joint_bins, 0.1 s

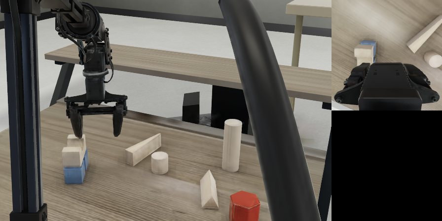R joints 28 15 7 0 67 -7, 308 158 84, -1 -1 -100, 55 -84 0, 51. Camera -190 -231 378, 82 43 -39, 46 -89 0

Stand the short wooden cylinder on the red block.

121 130 127 128 127 112 253
